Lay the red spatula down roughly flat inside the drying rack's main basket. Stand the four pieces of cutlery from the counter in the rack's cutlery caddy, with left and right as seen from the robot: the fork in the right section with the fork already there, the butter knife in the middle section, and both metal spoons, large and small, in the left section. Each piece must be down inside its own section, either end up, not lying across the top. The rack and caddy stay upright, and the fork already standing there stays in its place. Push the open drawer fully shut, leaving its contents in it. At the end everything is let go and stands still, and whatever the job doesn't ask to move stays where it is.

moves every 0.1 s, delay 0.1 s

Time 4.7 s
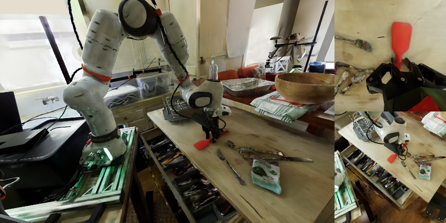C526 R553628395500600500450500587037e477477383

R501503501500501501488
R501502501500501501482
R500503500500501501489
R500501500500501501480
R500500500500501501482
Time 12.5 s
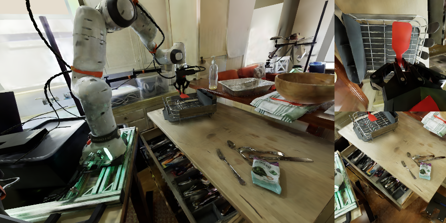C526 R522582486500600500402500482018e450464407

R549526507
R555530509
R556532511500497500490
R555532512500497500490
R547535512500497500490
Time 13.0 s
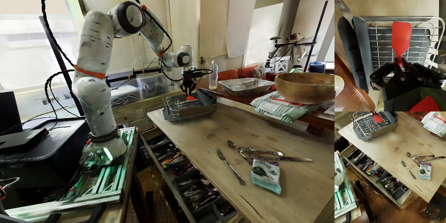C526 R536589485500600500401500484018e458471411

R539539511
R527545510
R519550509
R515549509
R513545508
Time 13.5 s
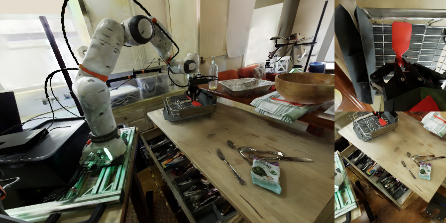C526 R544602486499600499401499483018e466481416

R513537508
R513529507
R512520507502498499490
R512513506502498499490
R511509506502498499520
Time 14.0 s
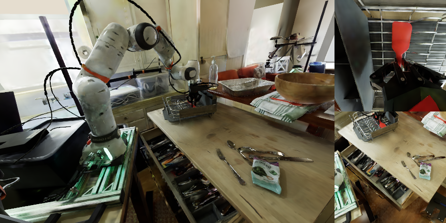C526 R545612487499600498401498483018e469487419

R511507506502498499520
R510506506502498499520
R509507506502498499513
R507497505
R505486503
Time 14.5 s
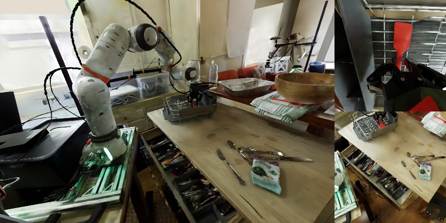C526 R547612487500600499402500482038e470487419

R502470502
R500458501
R495446498
R493438496
R491430495
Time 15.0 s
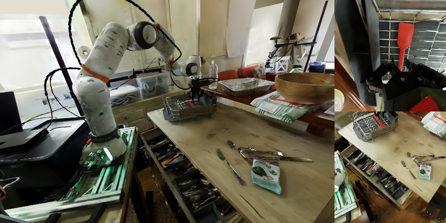C526 R550603490502600501402502481038e468485417

R490426494
R489423494
R488422494
R488423494
R489424495
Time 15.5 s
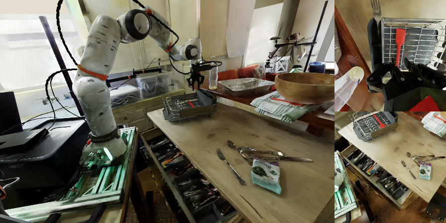C526 R550576489502600501402502481038e463476413

R489447496
R490470497
R490490497499500503500
R490500498499500503500
R490501498499500503500
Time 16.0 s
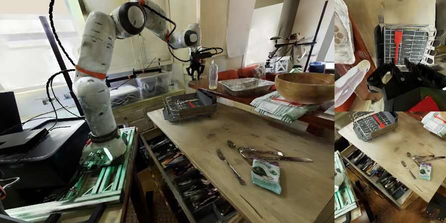C526 R550559489502600501402503481038e460471410

R491501498499500503500
R492500499
R494499500
R496499500
R498499500
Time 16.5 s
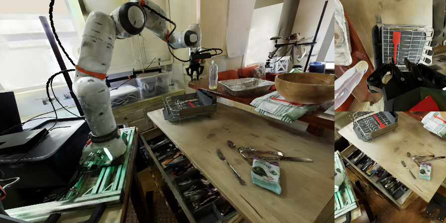C526 R548560488500600500402500481038e460471410

R499498500
hold
hold
hold
hold
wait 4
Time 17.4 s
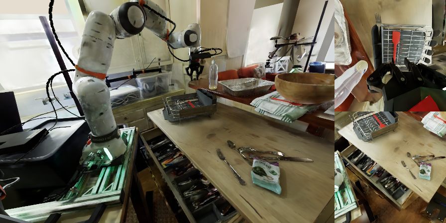C526 R548559488500600500402500481038e459471410

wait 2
R503503493498500499500e499499500
R511507475495501497500e497496498
R523512446489502493500e494493494
R535515412483502489500e489487490
R541515381479502486500e484482484
R540513357476501485500e479477479
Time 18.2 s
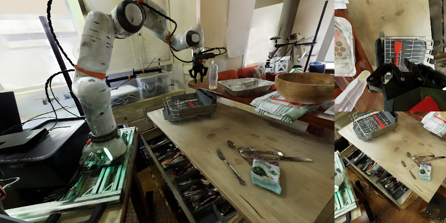C526 R555562472505599488401503484038e459470408

R524508395483500489500e482481482
R515506386483499491500e479479479
R507504372482498492500e476477475
R498507349480498493500e473475469
R492507389487498496500e478480473
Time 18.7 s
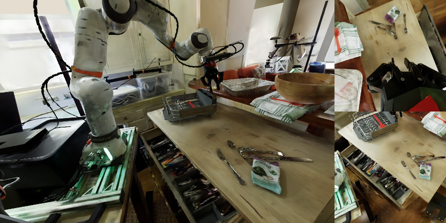C526 R568565422516591461402511485038e454464402

R479511392489497499500e478480469
R468515397490495501500e477481467
R458522392491494503500e476481464
R449529401494494505500e477482462
R447531421498494506500e479485463
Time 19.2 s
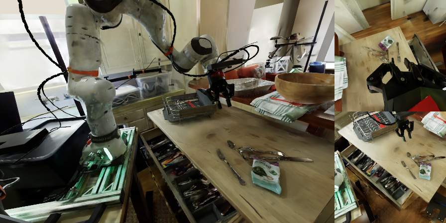C526 R560570373514582444401506484038e448458393

R454528448500493505500e482488467
R469520474502493503500e486491475
R486510493502494500500e490495484
R499502503502495499500
R506498506501496498500
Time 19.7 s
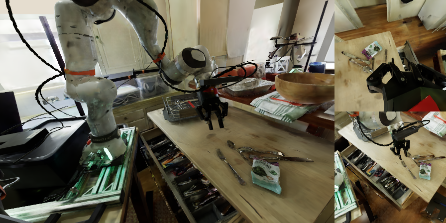C526 R544579353509582443402498482038e444455384

R509496505501496497500
R509496503501497497500
R509496502501497497500
R507497501500498498500
R505498501
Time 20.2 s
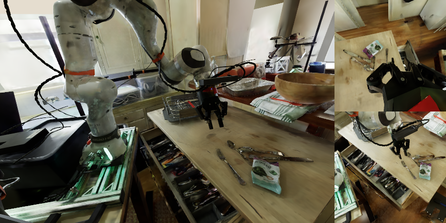C526 R545579354511582444402499479038e443455383

R503499501
R502499500
hold
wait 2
R503507499
R506515499
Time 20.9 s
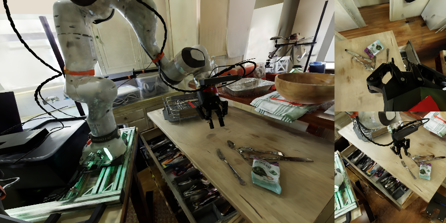C526 R546579355512582444402500478038e443455383

R508526497
R509535495
R510541493
R512544492
R514544492
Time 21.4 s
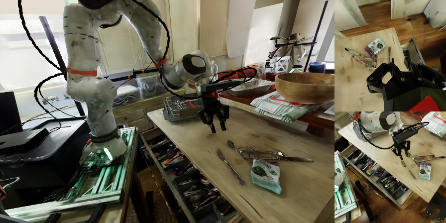C526 R548586355514583446402502478038e448458391

R516543492
R516543492
R516543493
R516544493
R515545493
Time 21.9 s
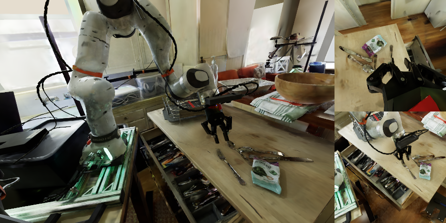C526 R552599354514582444402501478038e459467401

R515546494
R515547494
R514547494
R514548494
R510546495
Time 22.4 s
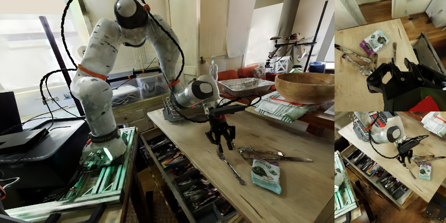C526 R557611353514581444403501478038e468476406

R506544496
R503537497
R501531498
R500525499502503501500
R499521499502503501500
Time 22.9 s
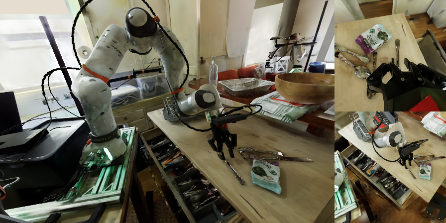C526 R559620352514581443403500476038e474484409

R498520499502503500500
R498520499502503500500
R497520500502503501500
R497521499502503501500
R497519500502503501481
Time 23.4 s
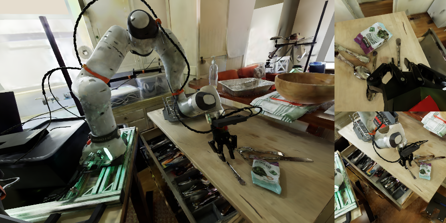C526 R560623352514581443403500476038e476486409

R497518499502503501481
R496517499502503501472
R496516499502503500482
R496515500502503500483
R496514499502503501492
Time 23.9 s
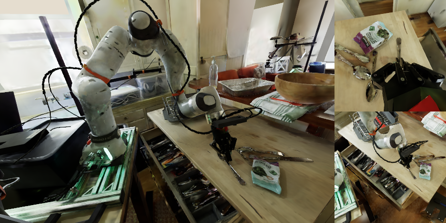C526 R560623352514581443403500476008e476487409

R496511499501503501493
R498506499
R497485500
R497464500
R485452515
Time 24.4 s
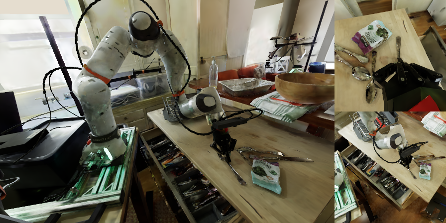C526 R560624352514582444403501478000e476486409

R472445531
R457446546
R446450554501500503500
R452465539501501503500
R452467535501501503500
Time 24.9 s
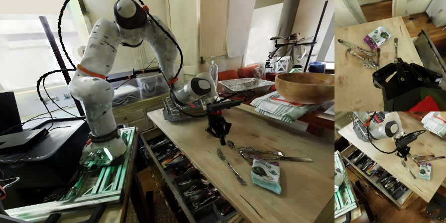C526 R557609362515581443403502478000e465475409

R452466533501502502500
R450460538
R447457546
R456468534
R467481518502501503500
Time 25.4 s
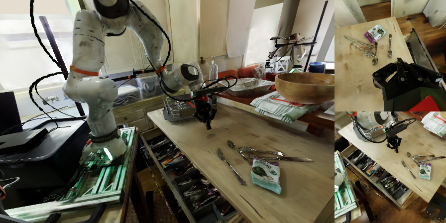C526 R543595380514581443402502478000e449463404

R478491502501501503500
R485496493
R488498492
R489498494
R491498497
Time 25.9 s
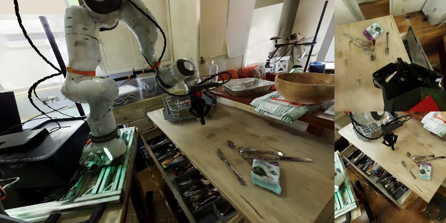C526 R539592383513582444402501479000e444459399

R494497500
R497498501
hold
hold
hold
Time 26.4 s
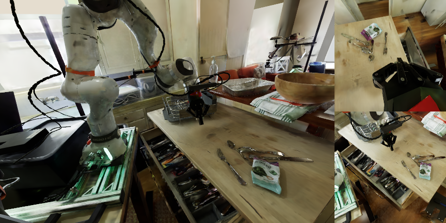C526 R536591382512582444402499479000e443458397

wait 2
R505505495
R508509490
R515517481500500499514
R522525474500500499509
R527532468500499500512
R529536466
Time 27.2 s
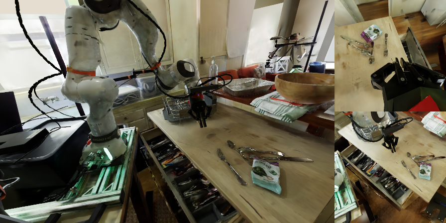C526 R538594377512582444402501480011e446459399

R531537468500499501509
R533538470499498501506
R534538470499498501511
R534539470499498501506
R533538472500498501510
